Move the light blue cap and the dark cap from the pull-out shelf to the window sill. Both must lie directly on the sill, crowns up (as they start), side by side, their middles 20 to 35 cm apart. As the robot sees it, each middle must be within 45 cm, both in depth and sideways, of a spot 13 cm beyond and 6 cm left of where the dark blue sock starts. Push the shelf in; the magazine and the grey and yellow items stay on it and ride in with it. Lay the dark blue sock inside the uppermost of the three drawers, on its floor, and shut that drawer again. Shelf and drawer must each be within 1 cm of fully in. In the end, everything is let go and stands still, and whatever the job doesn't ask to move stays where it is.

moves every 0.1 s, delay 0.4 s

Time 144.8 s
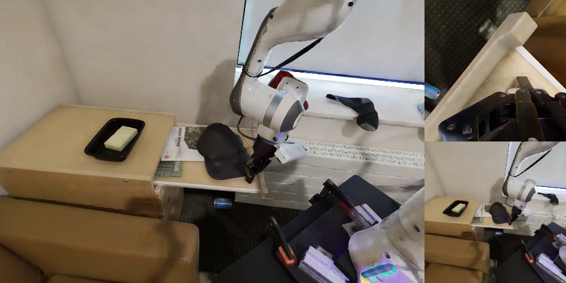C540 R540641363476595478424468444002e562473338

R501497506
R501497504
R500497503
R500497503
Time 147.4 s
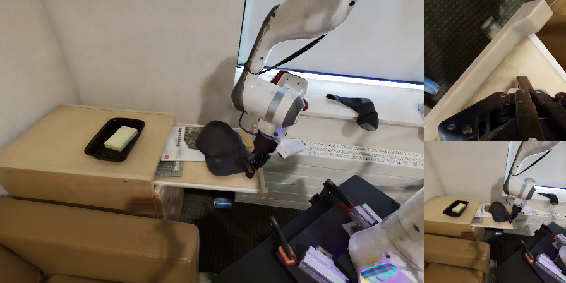C540 R541640367476595478426467441002e563473338

R492498490499503497498
R484496480498506494498
R472496474497509490498
R461495471497510487498
R455497477498511485498
R454499484500511484498
R461501494501510486498
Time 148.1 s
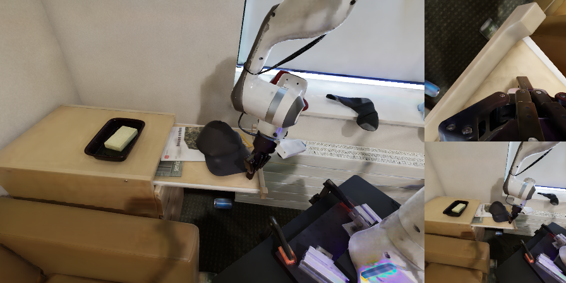C540 R540640365477595477424468444002e562473337

R460503500502511487498
R459505504501513487498
R465507505501511488498
R462511511501513487498
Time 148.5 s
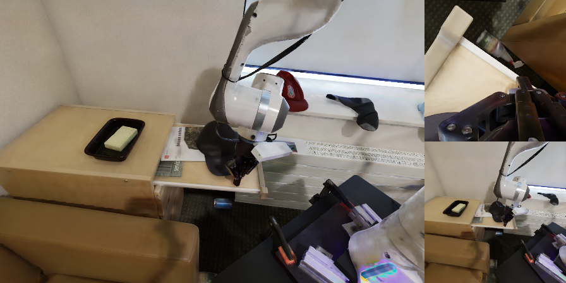C540 R527638356486596475416475452002e554472329

R460514517503514486498
R468515517503512489498
R469516522503511489498
R471517525503511490498
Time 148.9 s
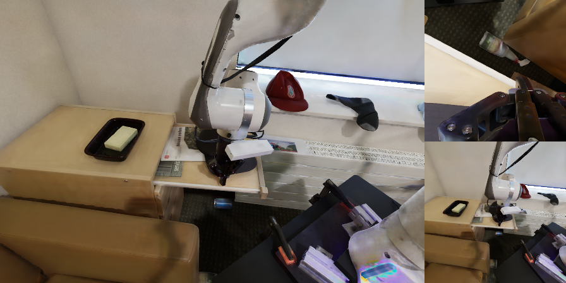C540 R515636355494597476409484462002e547473321

R476517532503508491498
R480518536502505494498
R493517527502503495498
R504515519501502496498
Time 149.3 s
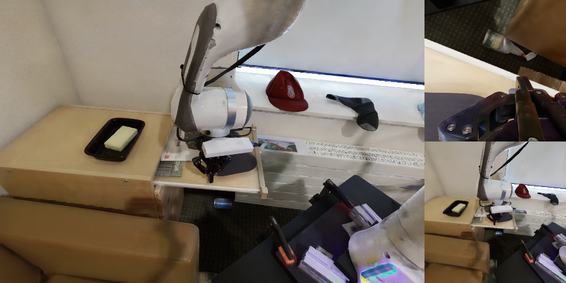C540 R506636359499598478404493472002e541476318

R512513509501501496498
R515510504501500497498
R516508501501500497498
R517507500
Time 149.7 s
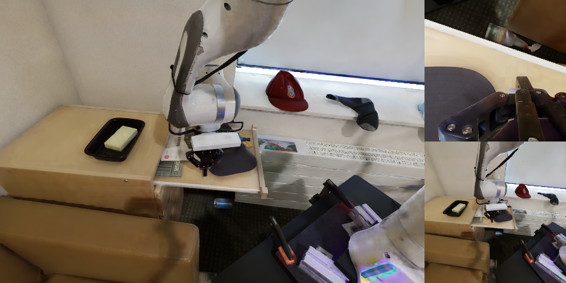C540 R502638366502598479403497477002e537481318

R515506500
R510505501
R508503502
R508502503
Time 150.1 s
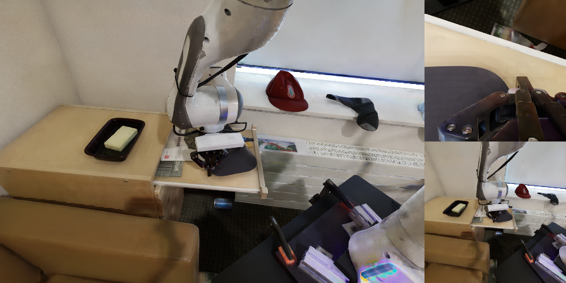C540 R506639367504598479402499479002e537482319

R509502502502499499498
R510501502
R508501502
R505501503
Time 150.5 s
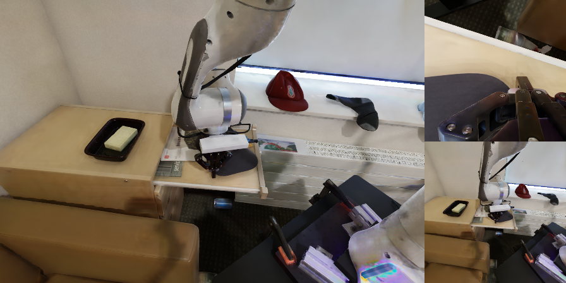C540 R510640366505597478402501479002e537482319

R502501503
R500501504503499500498
R500501504503499500498
R500501503503499500498
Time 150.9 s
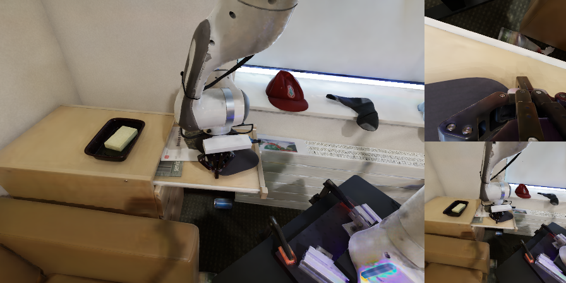C540 R512641366506597478402501479002e537481319

R500501502
hold
hold
R499501498
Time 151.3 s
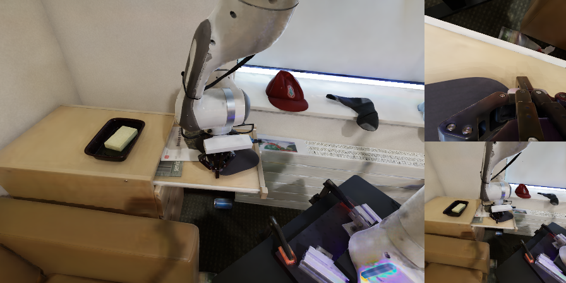C540 R513640367506598479402501479002e537481319

R498501498
R499501498
hold
hold
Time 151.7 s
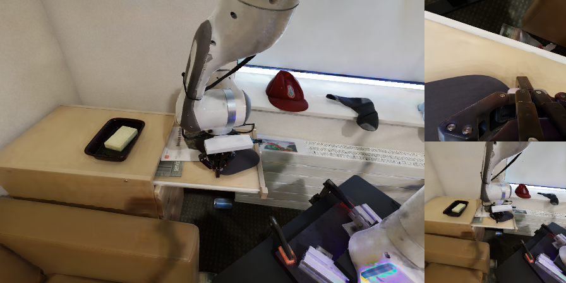C540 R513641367506598480402502478002e537481319

hold
hold
R506500500
R513500500
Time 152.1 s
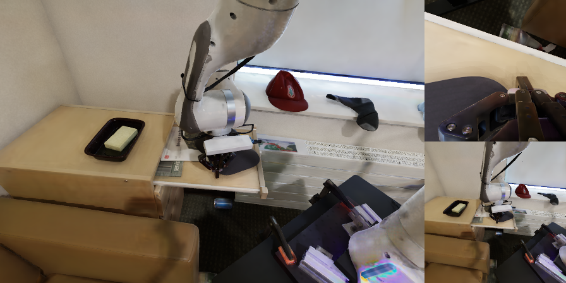C540 R513641367506598481403502477002e537481319

R520499501500500499498
R525498502
R529497505500500499498
R532497507
R533497509
R533498510500500499498
R523497508
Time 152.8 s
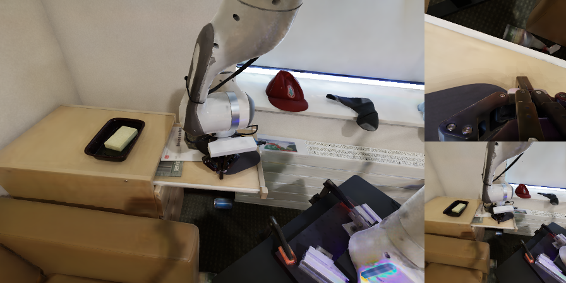C540 R517641366508598481403503478002e538481319

R521498509
R517498509
R517497509
R514497508
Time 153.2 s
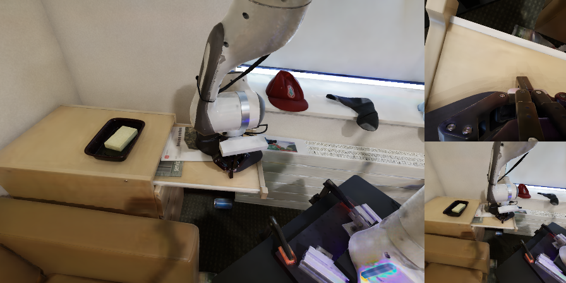C540 R526641368509598481403505478002e540479320

R512497508
R511497508500499500498
R511498508
R511498508
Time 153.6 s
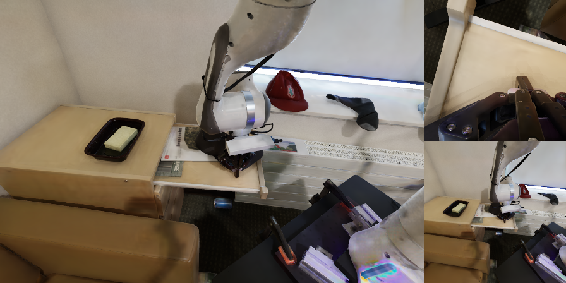C540 R531641369510598482403506478002e540479321

R512498508
R511498508
R509498507
R506498506
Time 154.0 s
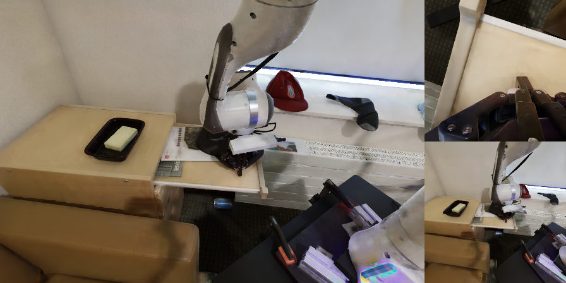C540 R533641370510598482403506478002e541479322

R504498505
R503498505
R502498504
R501498503
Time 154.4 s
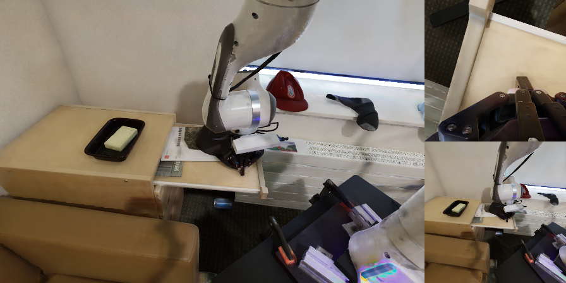C540 R535641371511598482403507478002e541479323

R500499502
hold
hold
hold
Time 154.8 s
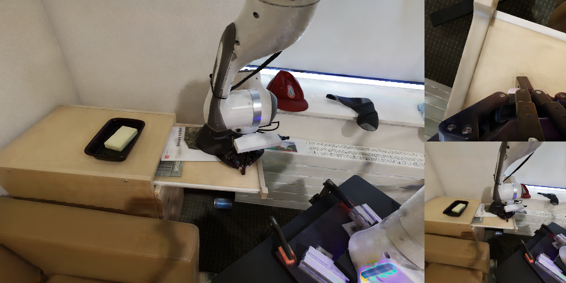C540 R536641372511598482403506477002e542479323

hold
R499485497
R500470495
R504462495501503506514
R508458494502505511500
R515463494502507517511
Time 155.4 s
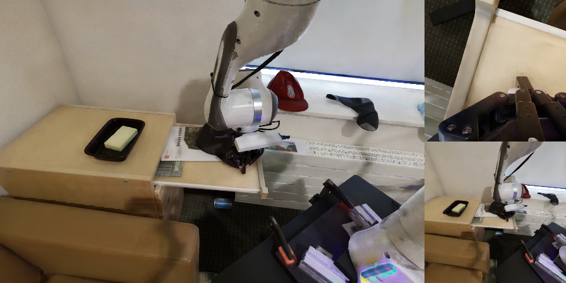C540 R536640373510598482403506477002e543478323

R521468498504509523500
R524473503505509526507
R525475505505509527508
R524476509505509526513
